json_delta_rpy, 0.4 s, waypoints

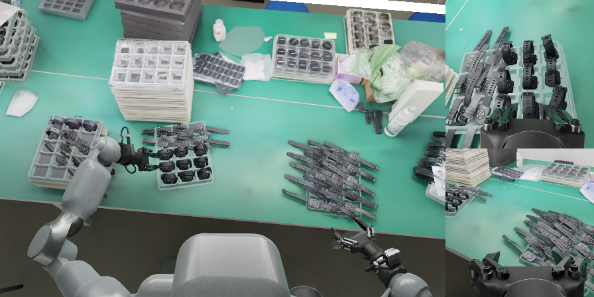R 293 -452 223, 75 31 -59, 38 -93 0, 89. L 574 220 95, 23 -55 -81, -97 -14 -18, 38. Camera 9 -21 1414, 43 -1 -90, 0 -100 1

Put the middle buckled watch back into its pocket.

{"left": {"position": {"x": -2.8, "y": 15.1, "z": 1.6}, "rotation": {"roll": -0.2, "pitch": 0.0, "yaw": 0.1}, "grip": 0.43}}
